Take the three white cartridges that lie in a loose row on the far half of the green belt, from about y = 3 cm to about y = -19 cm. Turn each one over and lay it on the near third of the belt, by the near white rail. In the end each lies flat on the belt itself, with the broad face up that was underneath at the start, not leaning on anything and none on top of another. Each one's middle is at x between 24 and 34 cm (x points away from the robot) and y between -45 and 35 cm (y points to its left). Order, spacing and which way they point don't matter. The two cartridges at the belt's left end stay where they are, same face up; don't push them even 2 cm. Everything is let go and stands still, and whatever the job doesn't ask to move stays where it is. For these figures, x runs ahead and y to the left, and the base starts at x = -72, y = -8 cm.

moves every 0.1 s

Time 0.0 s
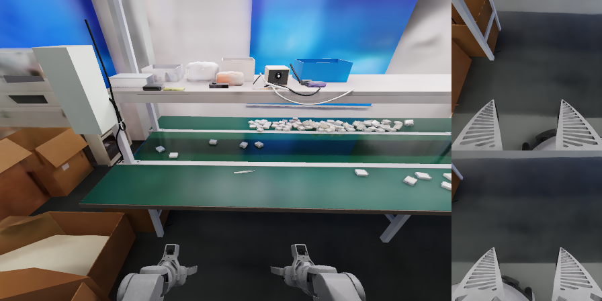C534 R562715345500588548600502497119e551610227 L448717343501587549600498502119e438610226 E500533

R500493500502498501460 L505492500501503499460 E499502
R500485500504496501460 L510484500502507498460
R500477500507495501470 L523475499503510498470
R499472499508494502495 L532470499504511497495
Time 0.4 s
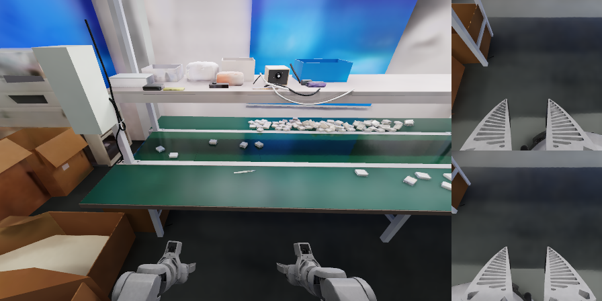C534 R561708346496584554600503503072e555610222 L455710344508585551600496491071e435610224 E500533

R498471499508493502500 L541467501505511497500
R502471499508493501500 L544467502505511497500
R502471500508494501500 L547467504505511497500
R502470500508494501500 L545467507505511498500
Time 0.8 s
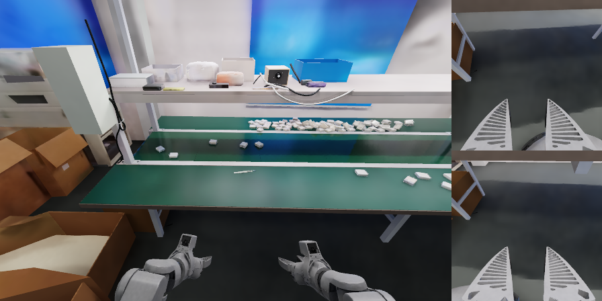C534 R561696346488577563599505513070e561608213 L473696346521581555597492475070e433609223 E500533

R501470501508494501500 L544467511506511498500
R501470502508494501500 L542465516506511498500
R500470503508494501500 L541465521507511498500
R501470503508494501500 L540464524507510498500
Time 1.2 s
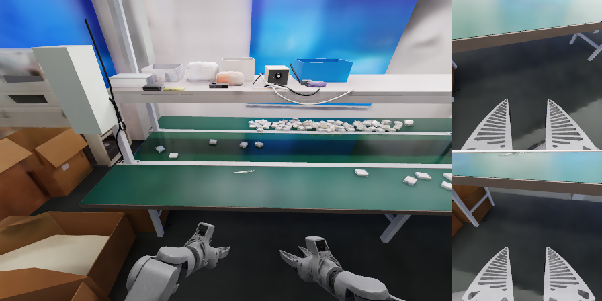C534 R561683348482569570598504521070e567606207 L492684351532575557591491460070e431609229 E500533

R501470504509494501500 L537464529508510498500
R500470505509494500500 L535463533508510498500
R500470505509494500500 L531464539508510499500
R500469505509495501500 L528463542508510498500
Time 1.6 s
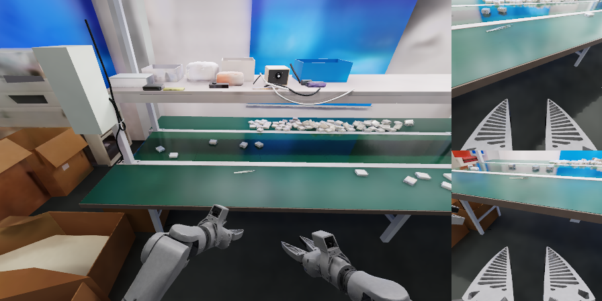C534 R561671351475560576595502530070e571604203 L505670364543569559584493447070e430609242 E500533

R500469506508496501500 L523462546509510498500
R499469507507496500500 L520463547509510498500
R500469508504497500500 L515463549508509498500
R500469508 L511462551507507498500
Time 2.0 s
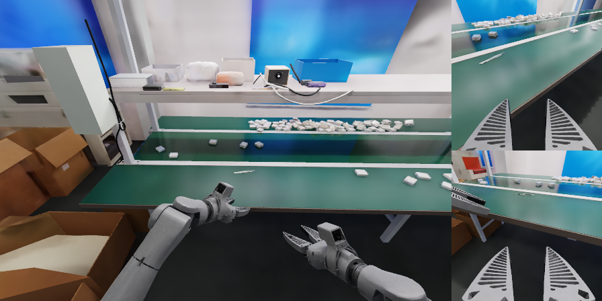C534 R561659353471554579594500534070e574603202 L512657382552561560577497436070e428605259 E500533

R500473508 L506465546505504499500
R500474509 L504469539
R500484506 L504482522
R500493503 L504493507
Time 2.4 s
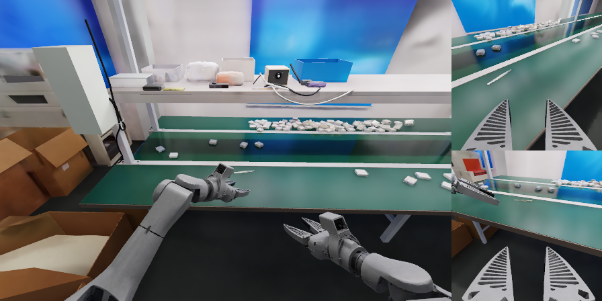C534 R561652355471554579594500534070e575603204 L513648395553559561575500434070e428601271 E500533

R500498502 L503500499
R500498501 L503500498
L503500498
L503500498
L502500499
hold
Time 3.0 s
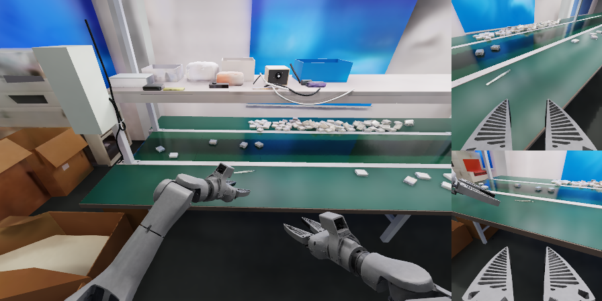C534 R560651356471554579594500534070e575604205 L514648395554559560575499434070e428601271 E500533

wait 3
B505498500
B510497500
B515496500
B519495500
B521494500
B521493500
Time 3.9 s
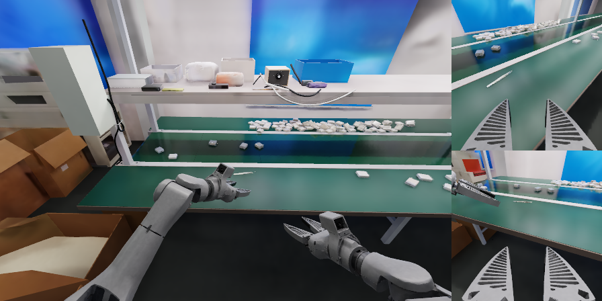C533 R563649358472554580594500533070e576602206 L516646397554559560575499433070e430599274 E500533

B521493500
B521492500
B522492500
B522492500
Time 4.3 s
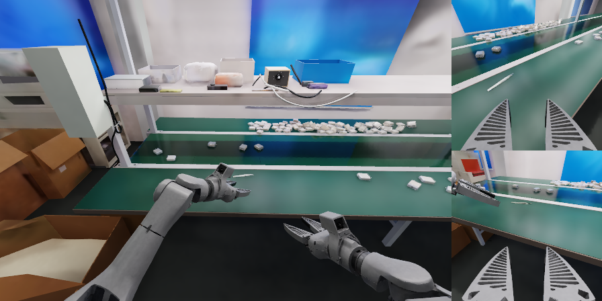C533 R567648360472554579594500534070e581601209 L521645400554559560575499434070e435598276 E500533

B522493500
B522493500
B522493500
B522493500
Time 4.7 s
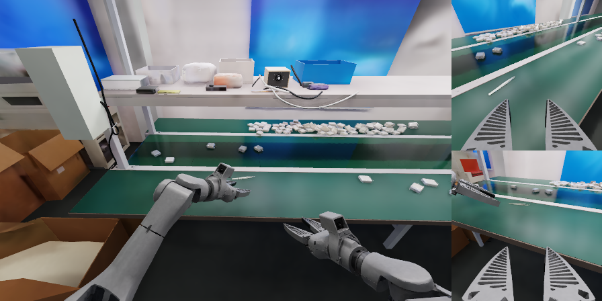C533 R565649358472554579594500534070e579602206 L518646397554559560575499434070e433599274 E500533

B522492500
B521492500
B521492500
B521492500
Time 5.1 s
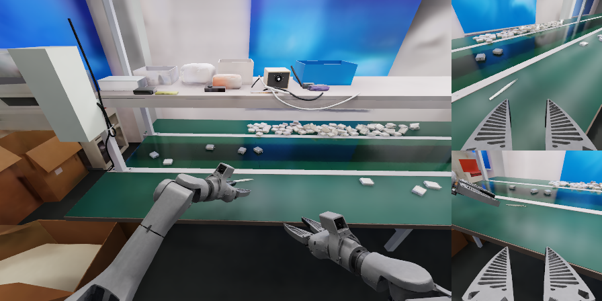C532 R563649358472554580594500533070e576601206 L517646398555559560574499433070e430599275 E500533

B521493500
B522493500
B522493500
B522493500
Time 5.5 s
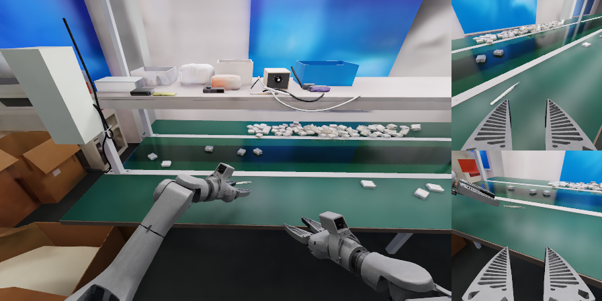C533 R564649359471554579594500534070e578602208 L517646398554559560575499434070e432599275 E500533

B522492500
B522492500
B522492500
B522493500
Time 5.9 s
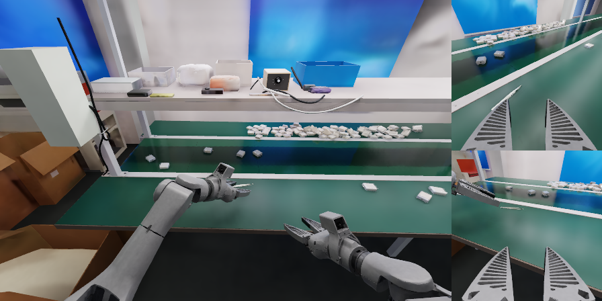C533 R560651354474554580595500531070e569603202 L515647395556559558573499431070e425601274 E500533

B522493500
B521493500
B521493500
B521492500
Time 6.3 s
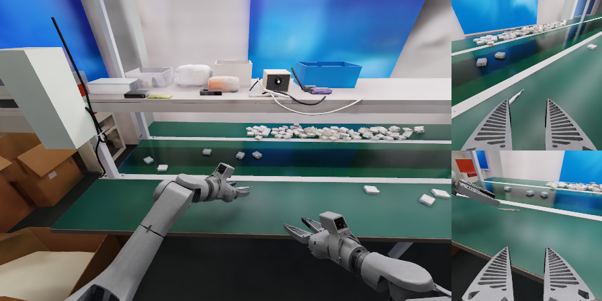C533 R562648358472554580594500533070e574600206 L516644398555559560574499433070e429598275 E500533

B522492500
B522492500
B522493500
B522493500
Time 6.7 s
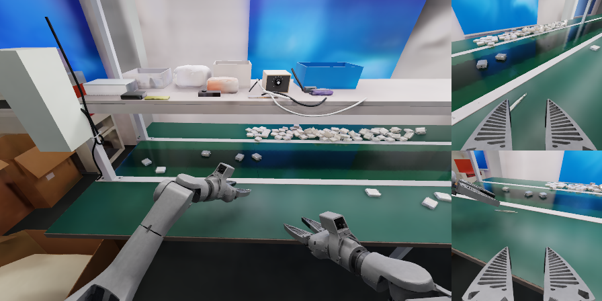C533 R561651359472554580594500534070e575604207 L514648398554559560575499434070e429601274 E500533

B522493500
B522493500
B521492500
B521492500
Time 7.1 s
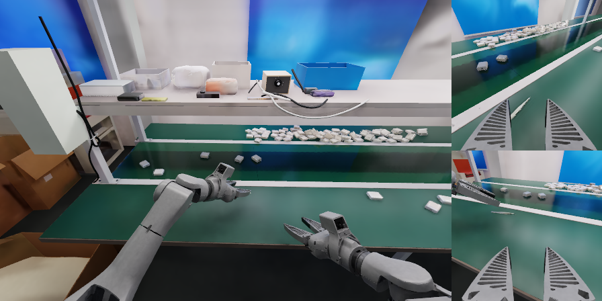C532 R560648358472554580594500533070e573600207 L514644398555559560574499433070e428598275 E500533

B521492500
B522493500
B522493500
B522493500
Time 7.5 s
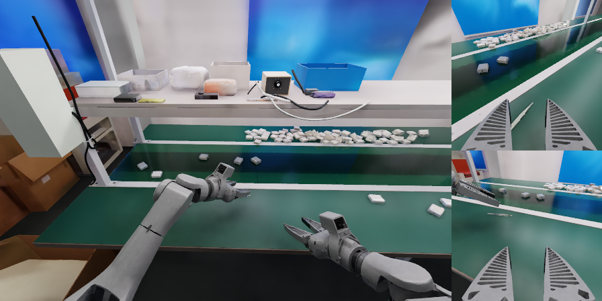C533 R561649357473554580595500532070e573601205 L515646397555559559574499432070e428599275 E500533

B522493500
B522492500
B522492500
B522492500
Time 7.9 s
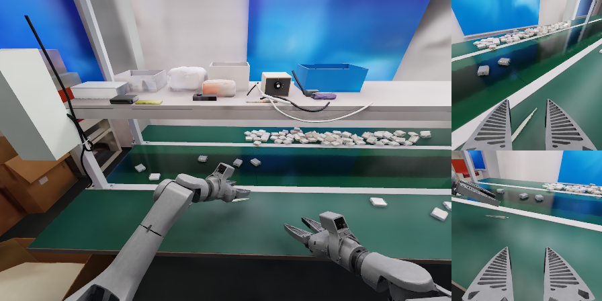C533 R569648357472554580594500534070e583601205 L523645396554559560575499433070e437598273 E500533

B521492500
B521493500
B521493500
B521493500
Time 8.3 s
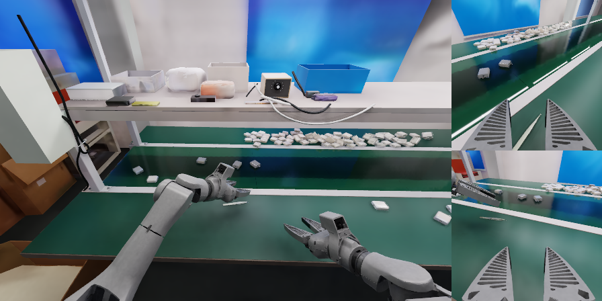C532 R567652360472554580594500534070e581604208 L520649399554559560575499434070e435602276 E500533

B522493500
B522493500
B522492500
B522492500
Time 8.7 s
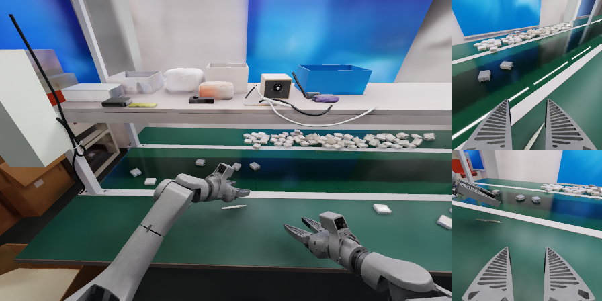C533 R564652359471554579594500535070e579604207 L516648398553559561576499435070e432602273 E500533

B522492500
B522492500
B522493500
B522493500
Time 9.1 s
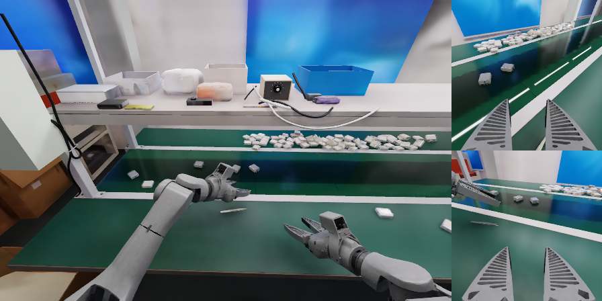C533 R563650360472554580594500533070e577602208 L517646399554559560575499433070e430600276 E500533

B521493500
B521493500
B521493500
B521492500
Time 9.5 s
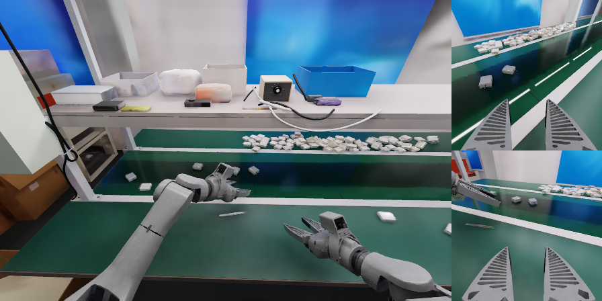C533 R560648361473554580595500532070e571601209 L514645401555559559574499433070e426598279 E500533

B522492500
B522492500
B522492500
B522493500
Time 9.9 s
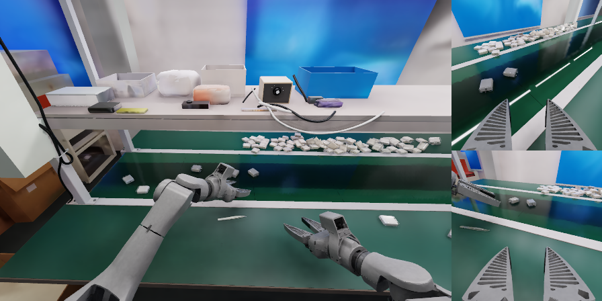C533 R565649358472554580594500533070e579601207 L519646398554559560575499433070e433599274 E500533

B522493500
B522493500
B522493500
B521493500
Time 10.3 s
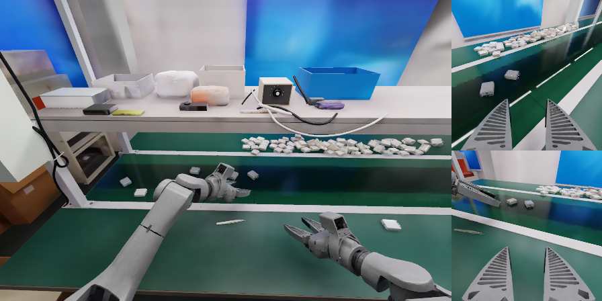C533 R565648358472554580594500533070e578600207 L518644398554559560574499433070e432598275 E500533

B521492500
B521492500
B522492500
B522492500
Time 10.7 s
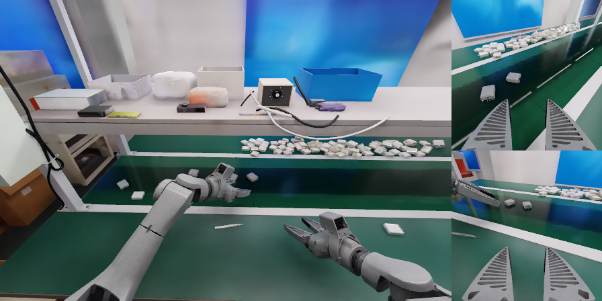C533 R563649360471554579594500534070e577601208 L516645399554559560575499434070e431599275 E500533

B522493500
B522493500
B522493500
B522493500
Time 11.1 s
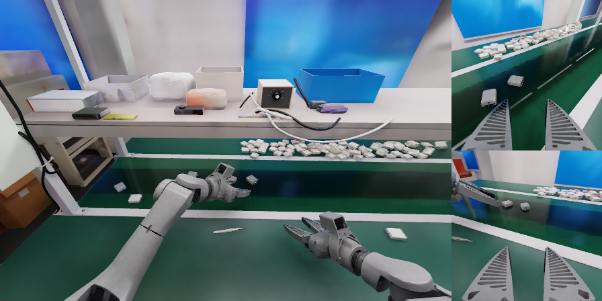C533 R562646361472554580594500533070e574599209 L516643400555559560574499433070e429596278 E500533

B522492500
B521492500
B521492500
B521493500
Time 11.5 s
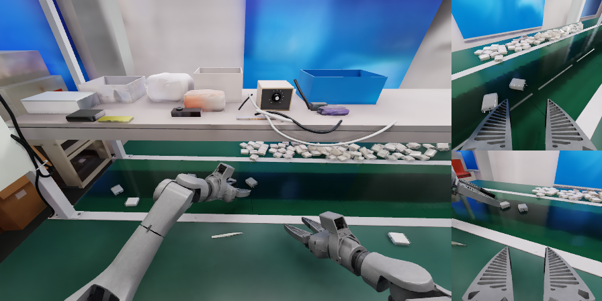C533 R563648358472554580594500533070e576601207 L517645398554559560574499433070e430598275 E500533

B522493500
B522493500
B522493500
B522492500
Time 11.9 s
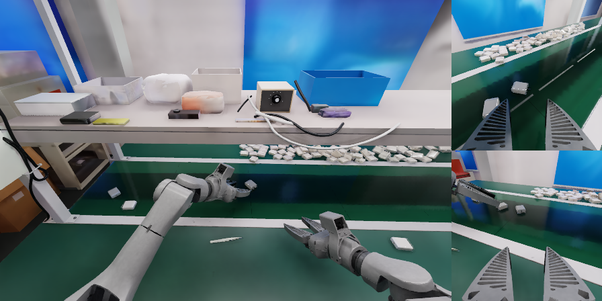C533 R564648357472554580594500533070e576601205 L517645397555559560574499433070e431598274 E500533

B522492500
B522492500
B522492500
B521493500
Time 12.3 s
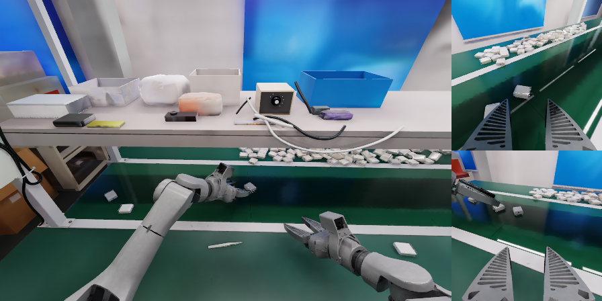C533 R561648356473554580595500532070e572601204 L515645396555559559574499432070e427598274 E500533

B521493500
B521493500
B521493500
B522492500
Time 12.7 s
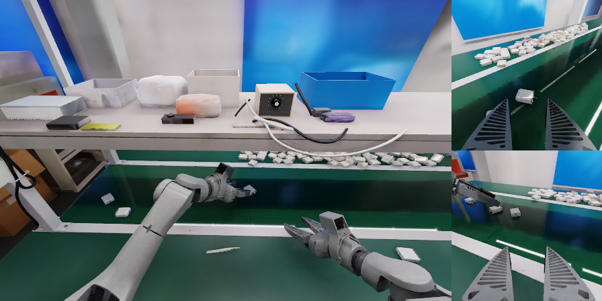C533 R565651356472554580594500533070e579604205 L519648396554559560575499433070e433601272 E500533

B522492500
B522492500
B517494500
B512495500
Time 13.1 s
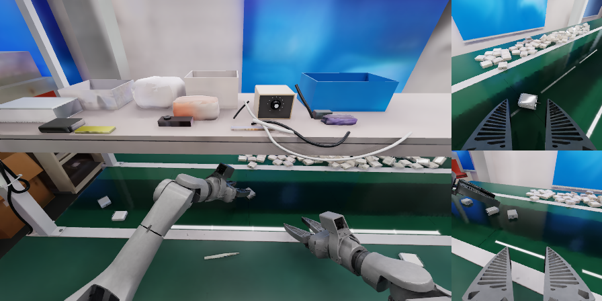C532 R562648357472554580594500533070e575601205 L516645396555559560574499433070e429598273 E500533

B507497500
B504497500
hold
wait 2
R498500501499502503500 L500506501500502500500
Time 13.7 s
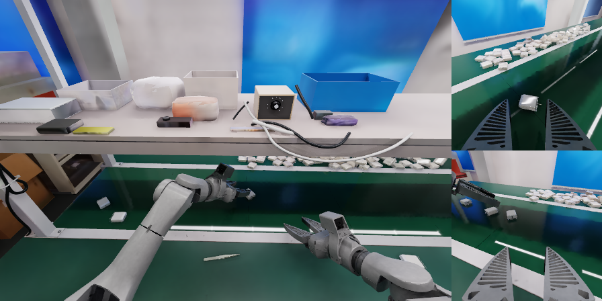C532 R562648356472554580595501533070e574601205 L516645396555559559574499433070e429598274 E500533

R496500503498503506500 L500511502500505500500
R497499504498503507500 L500511503500505500500
R497499504498504508500 L499511504500506500500
R494501503497505511500 L501512503500508500500
